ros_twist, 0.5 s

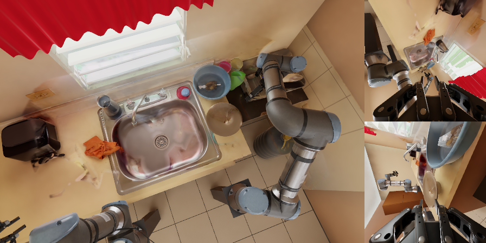R 489 -535 320, -28 90 -34, 13 -31 -94, 36. L 245 571 586, 38 -79 -49, 86 9 51, 35. Camera 173 -26 1395, 28 -10 -95, -34 -94 0

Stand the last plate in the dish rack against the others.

right_twist: {linear: {x: 0.000, y: -0.003, z: 0.000}, angular: {x: 0.00, y: -0.01, z: -0.01}}
right_gripper: {position: 0.036}
left_twist: {linear: {x: 0.000, y: 0.000, z: 0.000}, angular: {x: 0.00, y: 0.00, z: 0.00}}
left_gripper: {position: 0.035}
